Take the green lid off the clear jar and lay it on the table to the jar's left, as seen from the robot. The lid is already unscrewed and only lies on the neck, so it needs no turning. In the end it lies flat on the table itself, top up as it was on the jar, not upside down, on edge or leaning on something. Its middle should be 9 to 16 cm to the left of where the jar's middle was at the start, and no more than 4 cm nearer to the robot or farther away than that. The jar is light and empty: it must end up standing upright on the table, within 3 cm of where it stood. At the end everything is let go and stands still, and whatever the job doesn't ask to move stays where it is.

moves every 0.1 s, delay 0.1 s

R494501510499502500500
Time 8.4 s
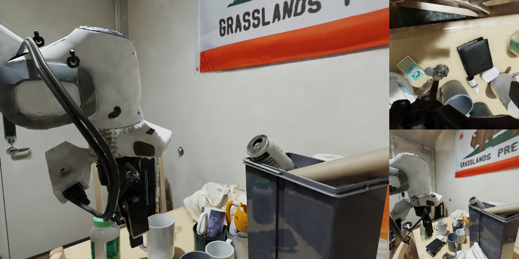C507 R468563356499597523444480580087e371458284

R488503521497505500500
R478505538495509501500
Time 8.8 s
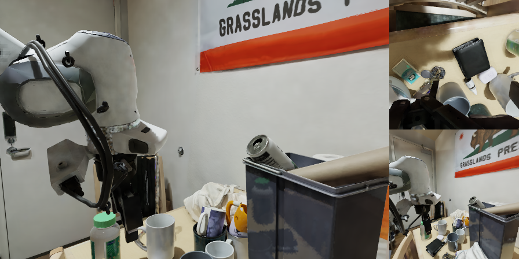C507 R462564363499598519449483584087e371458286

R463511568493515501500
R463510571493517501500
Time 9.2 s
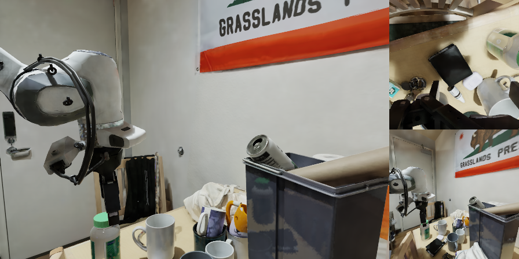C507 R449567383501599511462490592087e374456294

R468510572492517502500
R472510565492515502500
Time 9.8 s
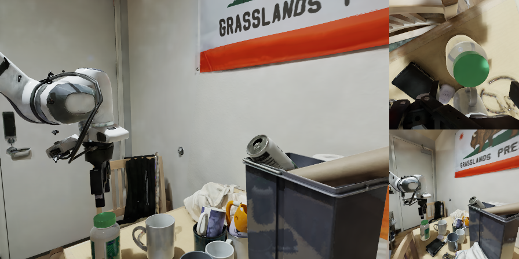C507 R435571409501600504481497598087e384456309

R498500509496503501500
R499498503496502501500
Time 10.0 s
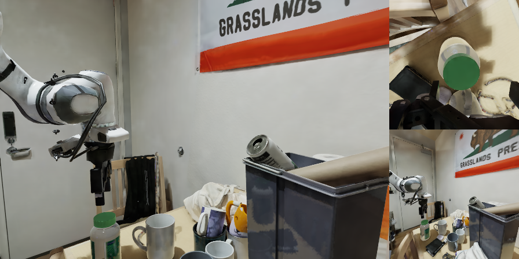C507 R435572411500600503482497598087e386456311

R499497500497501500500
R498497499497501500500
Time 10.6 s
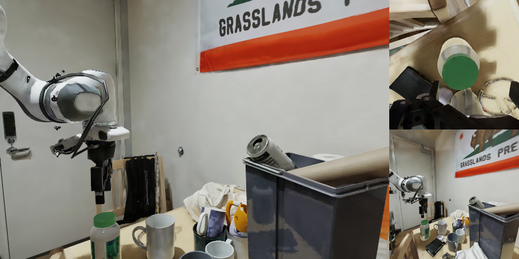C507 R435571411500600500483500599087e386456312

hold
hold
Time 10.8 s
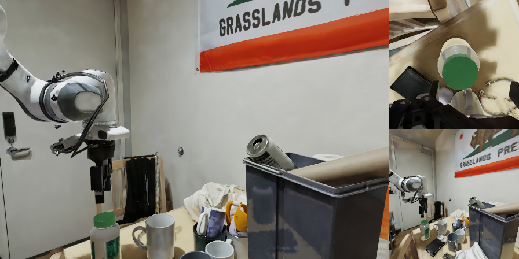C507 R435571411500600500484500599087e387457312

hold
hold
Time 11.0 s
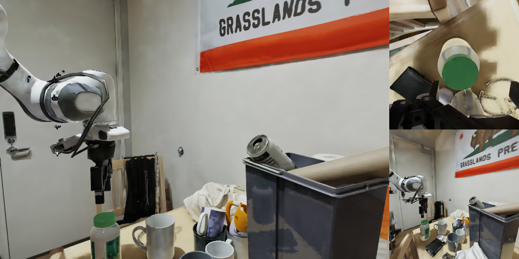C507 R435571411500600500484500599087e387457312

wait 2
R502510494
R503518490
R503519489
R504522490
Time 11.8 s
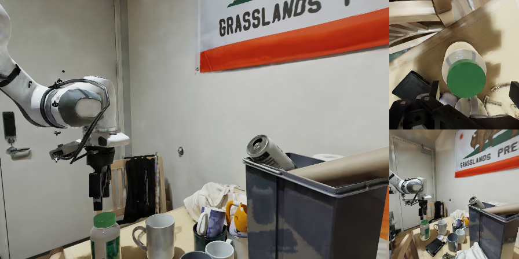C507 R434576408499600498483502599087e388457314

R506518496503500498500
R506516497503500499500
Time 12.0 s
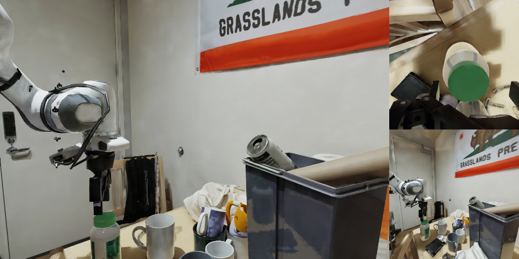C507 R434579408499600498483502599087e389457314

R506514497
R506513497503501498500
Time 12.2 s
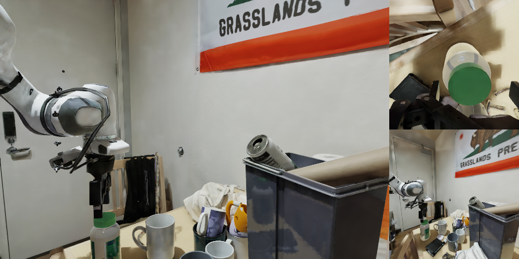C507 R434581408498600498483502599087e390457315

R506511497503501498500
R506511497
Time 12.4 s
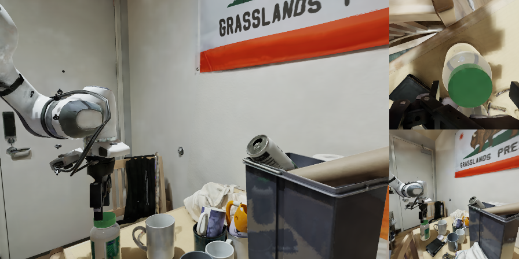C507 R434582408498600498483502599087e390457316

R506510498
R506508498
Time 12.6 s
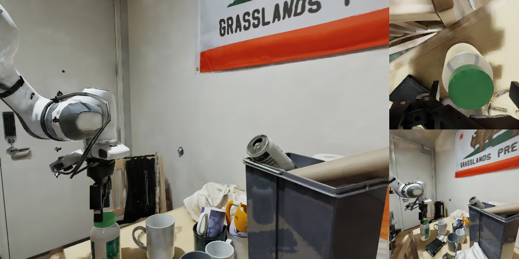C507 R434583408499600498483502599087e390457316

R505507498
R505505497
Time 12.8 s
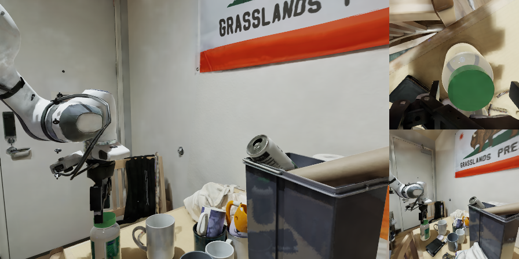C507 R434584408499600498483502599087e391458316

R505504497
R505503497
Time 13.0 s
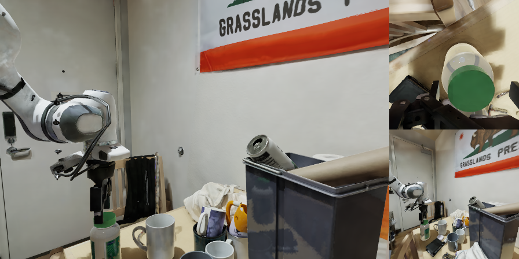C507 R434584408498600498483502599087e391458316

R505503497
R505503496
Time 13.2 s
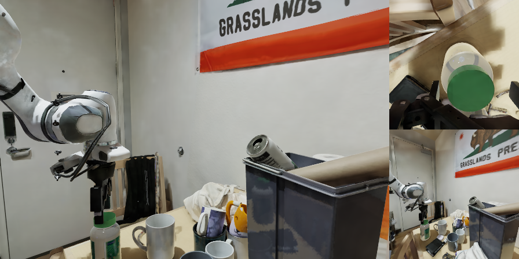C507 R435584408499600499484501599087e391458316

R503501496
R502499497
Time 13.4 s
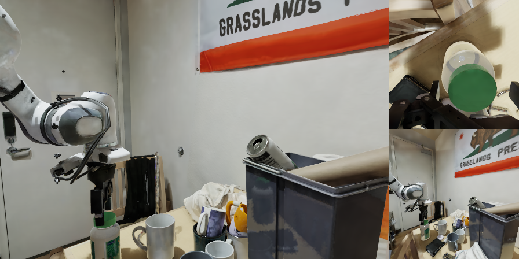C507 R435585408500600500484500599087e391458316

R501497499
R500497499
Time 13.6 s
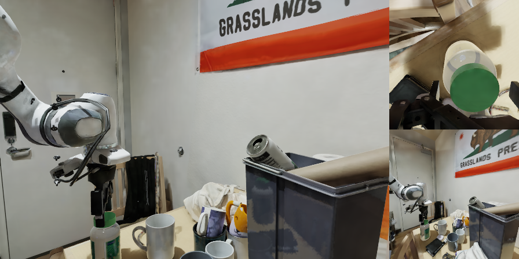C507 R436585408500600500484500599087e391458316

R500497499
R499498499
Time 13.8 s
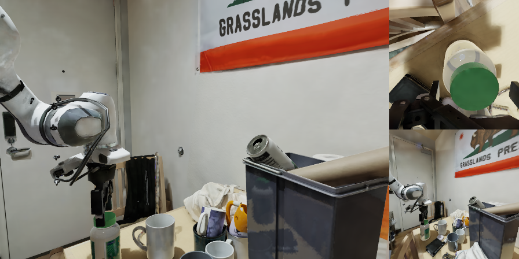C507 R436585408500600501484499599087e391457316

hold
hold
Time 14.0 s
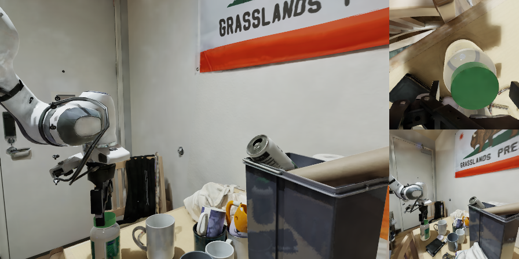C507 R436584407500600501484499599087e390457316

hold
hold
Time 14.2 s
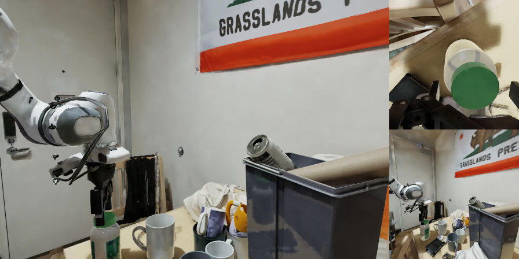C507 R436584407500600501484499599087e390457316

hold
R499501500499499501460
R499500500499499501460
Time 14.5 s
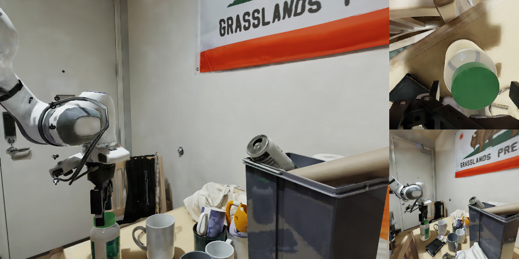C507 R436584407500600501484499599085e390457315

R499500500499499501460
R499500500499500501460
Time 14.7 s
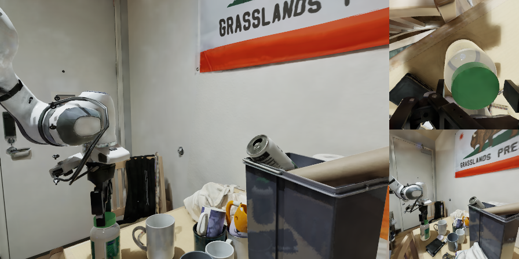C507 R436584407500600501484499599066e390457315

R499500500499500501460
R499500500499500501460
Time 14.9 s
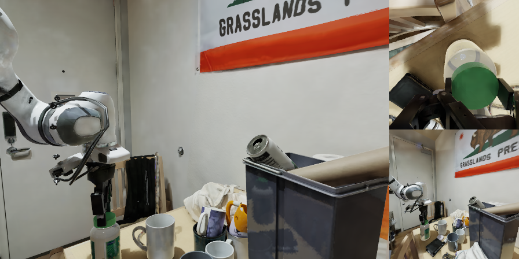C507 R436584407500600501484499599059e390457315

R499492500499500501460
R499484500499500501460
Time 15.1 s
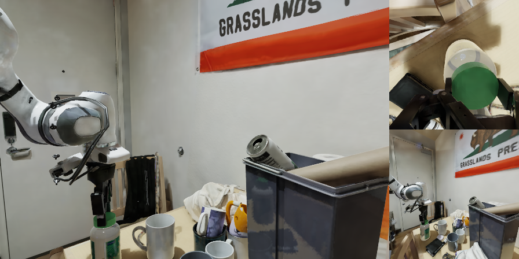C507 R436584407500600500483500599059e390457315

R500473501
R500463502
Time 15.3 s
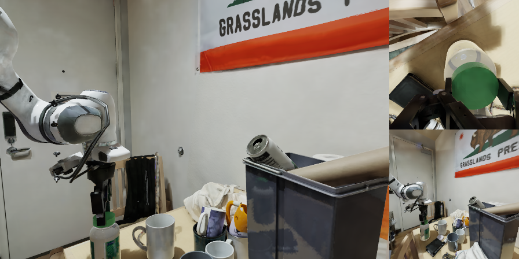C507 R436582407500600499483501599059e389457315

R500469502
R499478502
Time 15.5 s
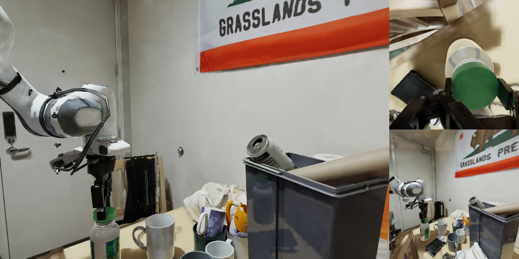C507 R436577407500600499483501599059e388457313

R498489501
R498496502
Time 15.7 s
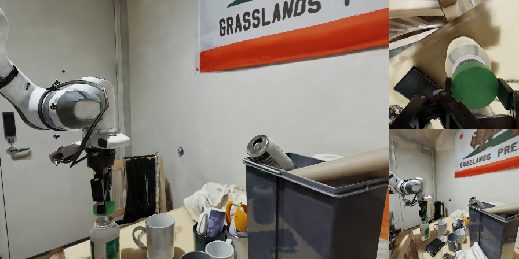C507 R436575407501600499483501599059e387456312

R498498502
R498498502
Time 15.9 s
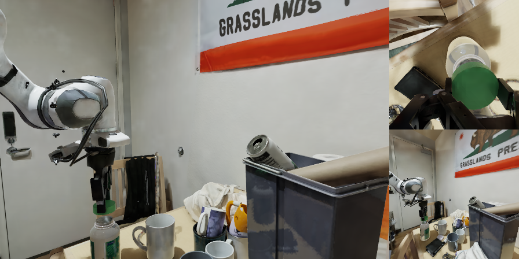C507 R436575407501600499483501599059e387456312

R499498502
R499498502
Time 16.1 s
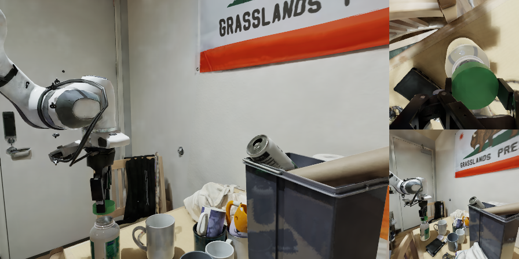C507 R436575407500600499483501599059e387456312

R500498501
hold
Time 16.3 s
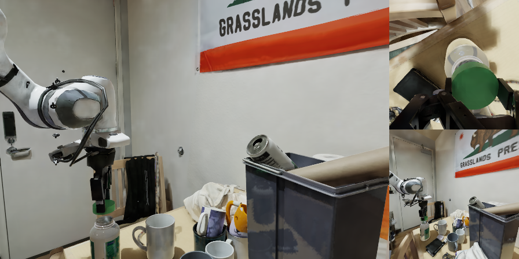C507 R436575407500600500484500599059e387456312

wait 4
R491500510
R484500520
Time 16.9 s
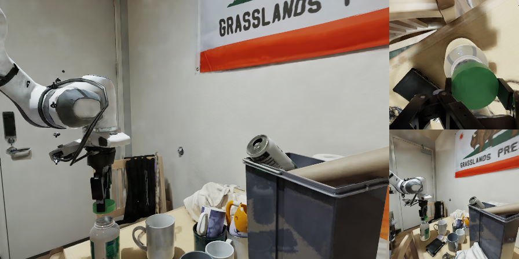C507 R435574408500600500483500599059e387456312

R476502530
R471506538
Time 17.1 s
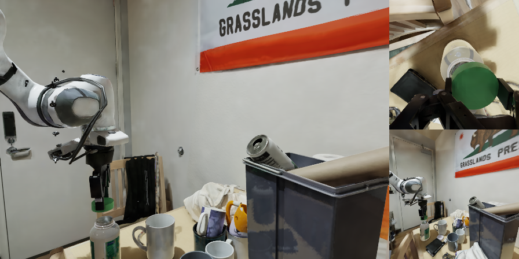C507 R432573411500600500482500598059e387457312

R473509537
R475516537
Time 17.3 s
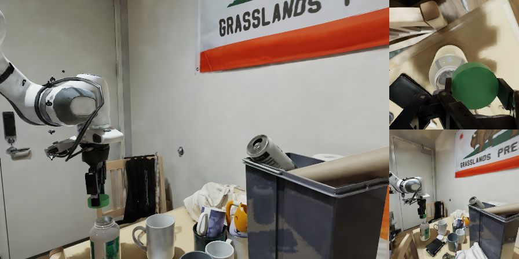C507 R427573416499600501482499598059e387457314

R478522537
R480526537
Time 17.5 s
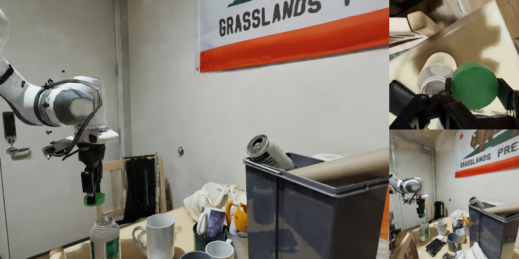C507 R423575420499600500482499598059e389458317

R483535535
R486542533
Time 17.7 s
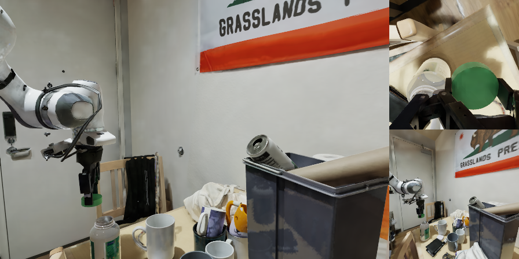C507 R419578424498600499482501598059e391459321

R488546531
R492550526
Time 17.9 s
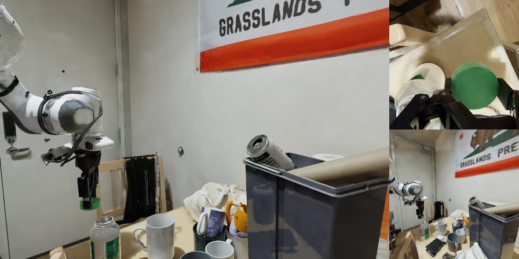C507 R417584427499600498482502598059e394461326

R494553522502502499490
R497553518502502499490
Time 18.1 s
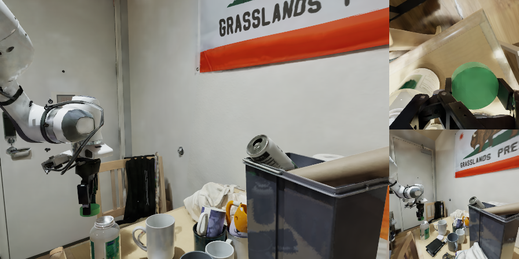C507 R415590429499600498482502598059e397463330

R499554514502501499490
R501552512503501498490
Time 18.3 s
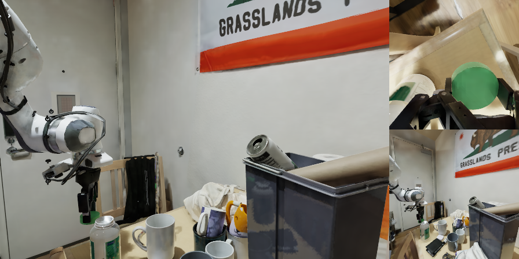C507 R415598430498600497482502598059e399465334

R501548511503501498490
R500536510503502499490
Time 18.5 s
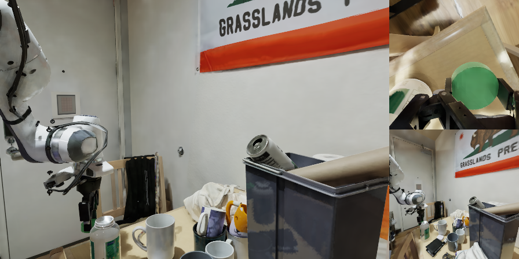C507 R415604430499600498482502598059e402468338

R499531510503502499490
R499526510503501499490
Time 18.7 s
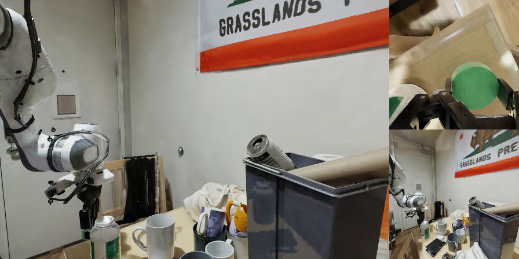C507 R415609430498600498483502598059e403469341

R499524510503501498490
R499522509503501499490
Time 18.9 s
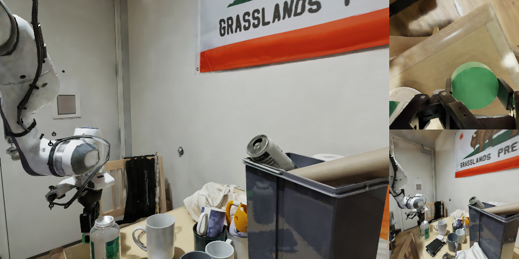C507 R416612430499600498483502598059e404471342

R499520509
R499518508
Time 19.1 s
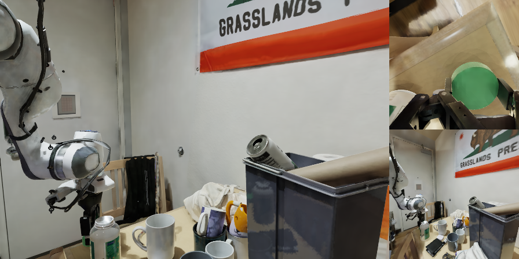C507 R415614430499600498483502598059e405472343

R499517508502501499490
R499516508502501498490
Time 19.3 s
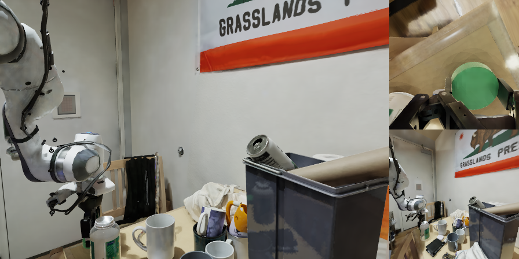C507 R416615430499600497483502598059e405472344

R498515509503501498490
R498515509503501499490
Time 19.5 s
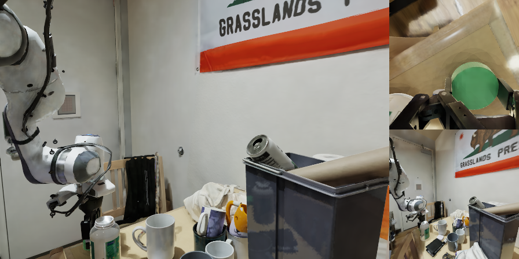C507 R416617430499600497483503598059e405473345

R498513508503501499490
R498511507503501499490
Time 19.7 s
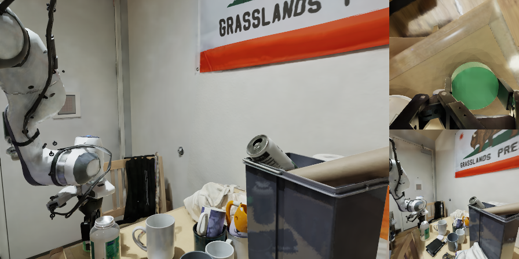C507 R416618430499600497483502598059e406474346

R498509507503501499490
R498508507503501499490
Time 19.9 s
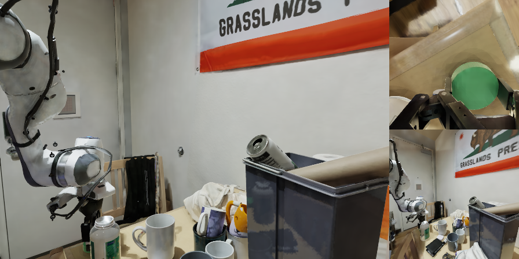C507 R416618430499600497483502598059e406474346

R498507507503501499490
R498507507503501499490
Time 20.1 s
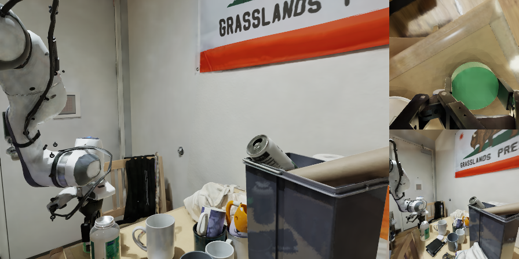C507 R416618431499600498483502599059e406474346

R498506506
R498505503
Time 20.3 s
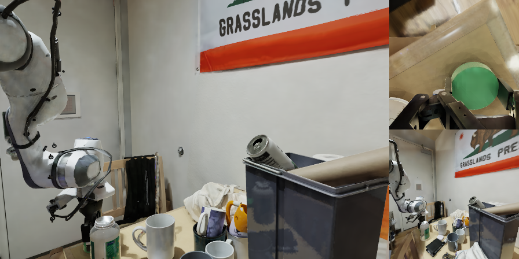C507 R415619432500600499483501599059e406475347

R499502502
hold
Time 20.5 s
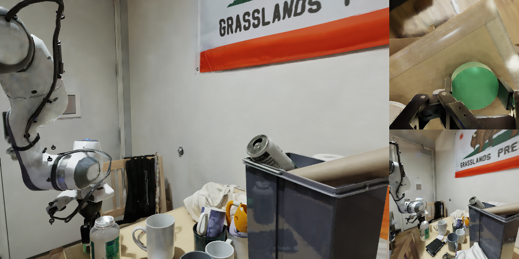C507 R415620432500600500484500599059e406475347

hold
hold
